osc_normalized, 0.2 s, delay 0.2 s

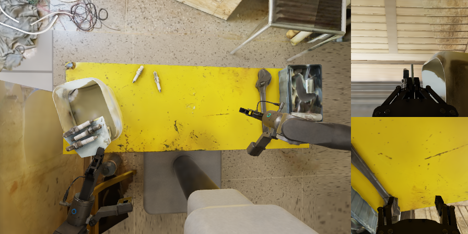R 308 -194 135, 17 -4 -98, 26 97 0, 72. L 207 342 301, 95 -32 0, 0 -1 -100, 4. Camera 309 209 905, -2 -13 -99, -1 -99 13

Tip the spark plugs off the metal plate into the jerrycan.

[0.000, 0.000, 0.000, 0.000, 0.000, 0.000, -1.00, 0.007, -0.023, 0.005, -0.070, 0.186, -0.013, 1.00]
